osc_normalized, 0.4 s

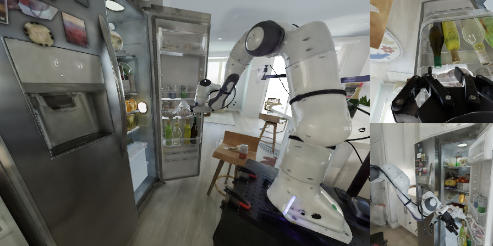R 637 -337 968, 43 -52 -74, 76 65 -1, 57. Camera 133 544 1203, 55 -77 -31, -81 -59 3

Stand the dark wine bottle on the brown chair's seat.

[0.120, -0.165, -0.161, 0.000, 0.000, 0.000, -0.30]
